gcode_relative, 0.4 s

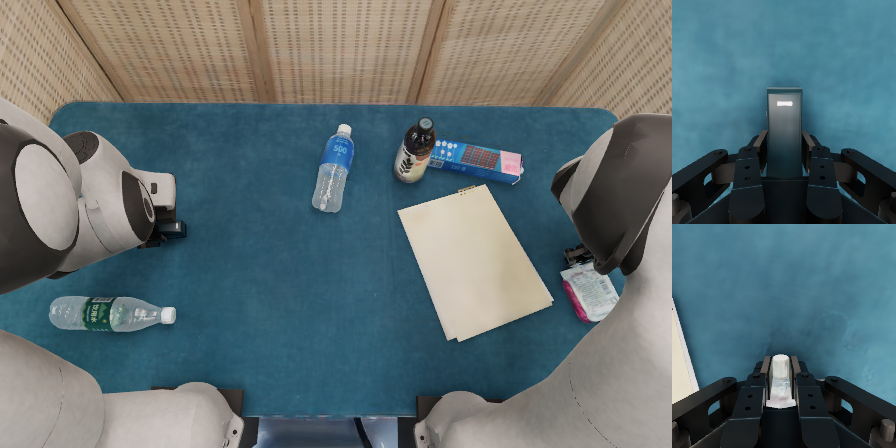R 340 -512 24, 0 0 -100, 29 -96 0, 15. L 370 374 26, 0 0 -100, -99 -16 0, 28. Camera 68 5 881, 36 -1 -93, 3 -100 2

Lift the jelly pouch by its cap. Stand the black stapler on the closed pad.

T1 G91 G1 X-0.3 Y-0.1 Z22.2 A0.0 B0.0 C0.0 S0.2
T2 G91 G1 X5.3 Y-11.1 Z52.1 A0.0 B0.0 C0.0 S0.2
